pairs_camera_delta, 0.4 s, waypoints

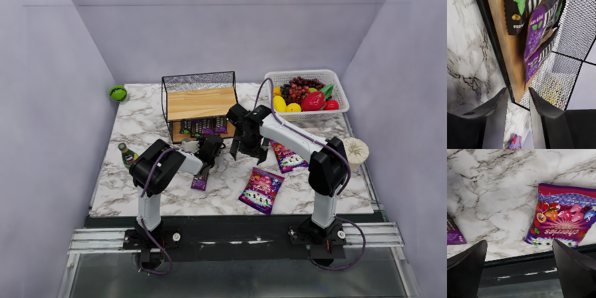R 91 36 944, 3 36 93, 97 21 -11, 80. L -29 -44 1090, -3 -50 87, -1 -87 -50, 25. Camera 954, 0 -51 -86

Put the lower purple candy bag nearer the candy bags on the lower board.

R: position x=+35 y=+0 z=+1 rotation rx=-0.3 ry=+0.3 rz=+0.1 grip=+1 | L: position x=+16 y=-18 z=+9 rotation rx=+3.7 ry=+1.3 rz=+1.0 grip=+1
